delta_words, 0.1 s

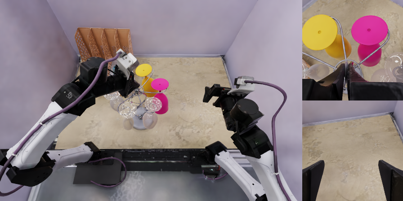R 286 521 344, 5 12 99, 99 11 -6, 89. L -56 487 348, 72 39 57, 63 -1 -78, 4. Camera 856, 0 87 48, 100 0 0

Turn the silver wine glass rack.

R right 0 L right 8 away 3 cw 11 tipleft 1 close 4
